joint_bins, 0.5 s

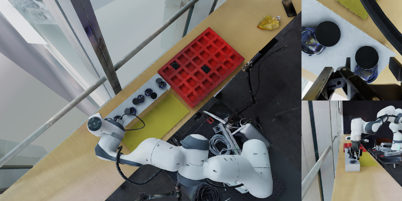R joints 49 58 -26 -63 24 118 -11, 644 427 107, 0 0 -100, -56 83 0, 67. Camera 341 362 1466, 20 -19 -96, -67 -74 1

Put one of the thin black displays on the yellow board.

123 137 132 137 128 128 115 194
